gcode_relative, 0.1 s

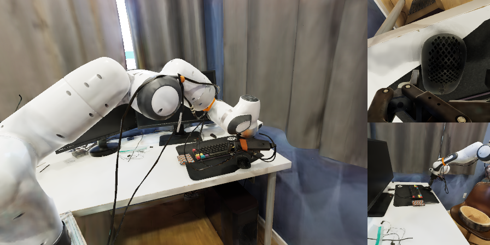R 801 -59 49, 22 21 -95, -64 77 2, 88. Camera 61 -472 533, 63 71 -32, 72 -68 -9

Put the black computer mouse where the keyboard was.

G91 G1 X0.2 Y1.1 Z-6.3 A0.2 B0.0 C-0.1 S88.2
